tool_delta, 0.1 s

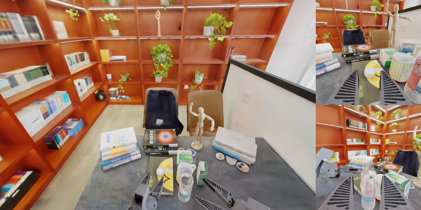R 165 548 271, -69 17 70, 71 0 70, 78. L -19 629 364, 31 33 89, 94 0 -33, 61. Base. Camera 716, -1 50 86, 100 1 0

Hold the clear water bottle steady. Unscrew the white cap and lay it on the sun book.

done
